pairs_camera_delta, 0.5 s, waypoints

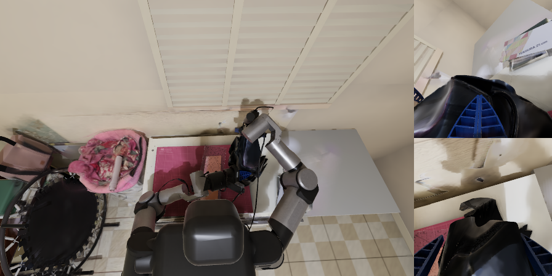R 237 -23 1020, 10 4 99, 98 19 -10, 102. L 219 186 940, 93 -13 35, 1 95 31, 0. Camera 1115, 1 -49 -87

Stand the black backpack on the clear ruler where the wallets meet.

R: position x=+0 y=+3 z=+0 rotation rx=+0.0 ry=+0.1 rz=+0.2 grip=-51 | L: position x=+1 y=-1 z=+6 rotation rx=+0.5 ry=-0.7 rz=-0.7
